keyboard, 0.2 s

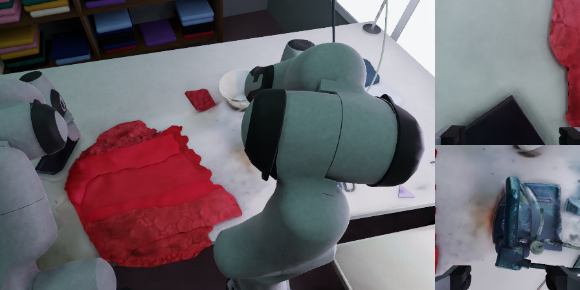R 214 738 632, 0 100 0, 85 0 53, 65. L -591 918 713, 2 100 -1, 72 -2 -69, 78. Camera 979, 0 82 58, 100 0 0

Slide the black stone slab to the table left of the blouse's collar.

R> z2 L> d1 f10 w2
